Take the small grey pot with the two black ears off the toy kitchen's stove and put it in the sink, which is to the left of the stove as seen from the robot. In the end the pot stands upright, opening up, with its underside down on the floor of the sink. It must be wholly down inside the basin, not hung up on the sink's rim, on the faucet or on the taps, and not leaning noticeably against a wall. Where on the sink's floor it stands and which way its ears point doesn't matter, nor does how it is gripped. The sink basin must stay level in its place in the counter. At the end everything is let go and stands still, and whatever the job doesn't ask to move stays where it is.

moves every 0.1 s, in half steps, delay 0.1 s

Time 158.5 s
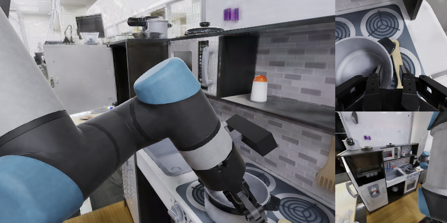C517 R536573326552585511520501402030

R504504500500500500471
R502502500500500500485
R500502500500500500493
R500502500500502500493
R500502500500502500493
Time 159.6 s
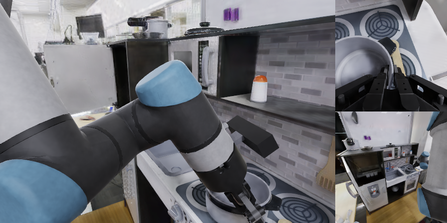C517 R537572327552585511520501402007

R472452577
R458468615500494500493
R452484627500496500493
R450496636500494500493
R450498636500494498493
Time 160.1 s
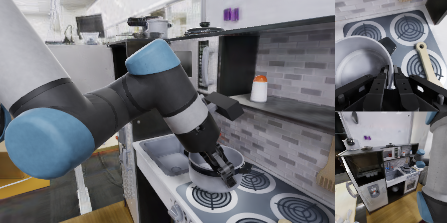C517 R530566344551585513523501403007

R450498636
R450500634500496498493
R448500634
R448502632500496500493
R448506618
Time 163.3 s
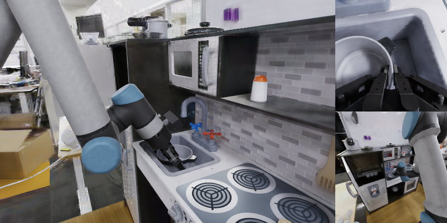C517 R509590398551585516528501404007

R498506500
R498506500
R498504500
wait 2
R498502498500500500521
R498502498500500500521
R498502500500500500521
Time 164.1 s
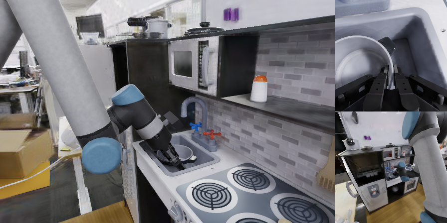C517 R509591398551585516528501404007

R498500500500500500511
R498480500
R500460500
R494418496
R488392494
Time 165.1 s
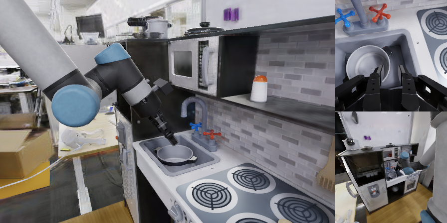C517 R501563394551585516529501404028

R488482494
hold
hold
hold
hold
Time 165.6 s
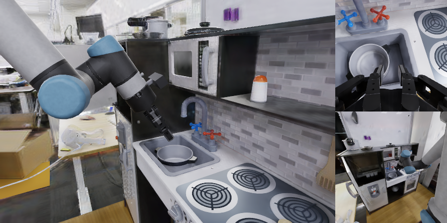C517 R499560392551585516529501404028

hold
hold
hold
hold
hold
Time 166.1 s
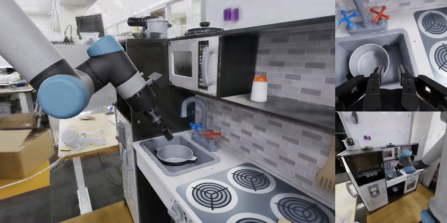C517 R499560392551585516529501404028

hold
hold
hold
hold
hold
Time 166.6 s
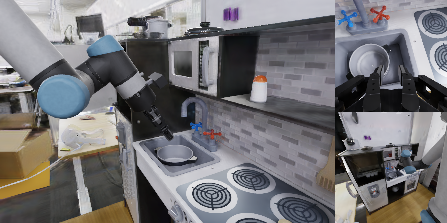C517 R499560392551584516529501404028

done
